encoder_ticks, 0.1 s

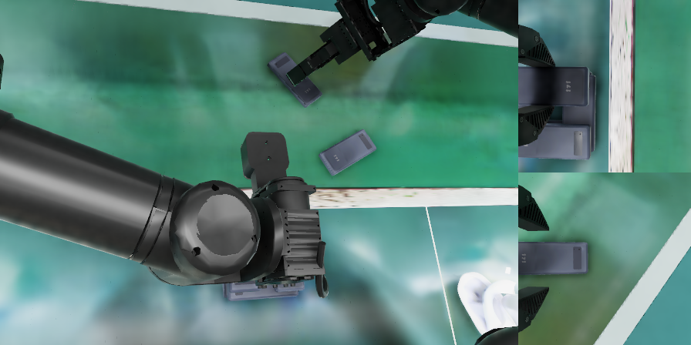R joints -100 -20 119 -62 -115 55 -3, 573 -113 47, 16 13 -98, 60 -80 0, 69. L joints -88 38 -112 -142 158 -19 79, 240 34 63, 1 0 -100, -1 -100 0, 47. Camera 145 195 702, 31 -28 -91, -8 -96 27
914,1825,3405,1338,745,2669,2009,69,1043,2479,778,431,3848,1836,2945,47

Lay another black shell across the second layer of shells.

916,1839,3408,1356,753,2670,2021,70,1047,2479,778,433,3847,1836,2946,33
